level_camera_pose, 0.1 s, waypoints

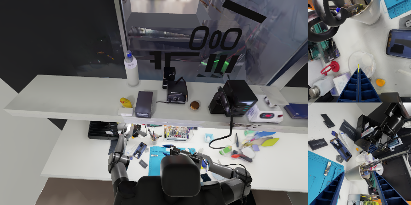R 88 1076 381, -80 42 43, -4 -75 66, 59. L -129 1181 584, 36 90 25, -34 38 -86, 1. Camera 1303, 0 77 64, 100 -1 0
R522769345420542543496425566059 L468795396536590525466538414001

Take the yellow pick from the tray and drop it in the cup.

R522769345420542543496426567060 L469800398536590526466538414000
